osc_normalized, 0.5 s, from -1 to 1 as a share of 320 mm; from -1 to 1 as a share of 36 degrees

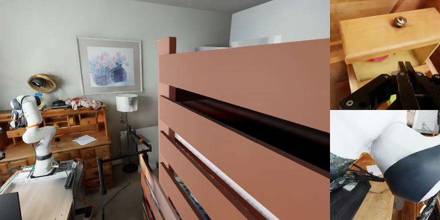R 596 446 278, 57 36 -74, -17 93 32, 7. Camera -1668 -699 1016, 92 -27 -28, -28 -96 0

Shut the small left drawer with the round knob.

[-0.019, -0.018, -0.192, 0.143, 0.008, -0.047, 0.84]
